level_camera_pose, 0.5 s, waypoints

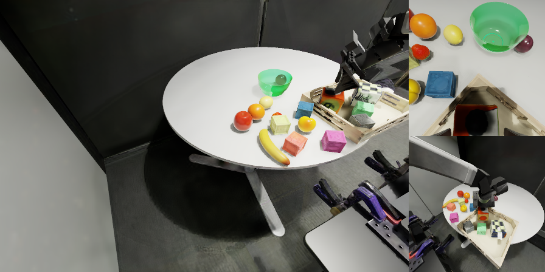R 481 442 670, -60 74 32, 43 -4 90, 74. Camera 559, -6 71 70, 100 8 0
R620611418440574532543496590074

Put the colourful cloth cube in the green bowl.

R620617417440574529543499590074
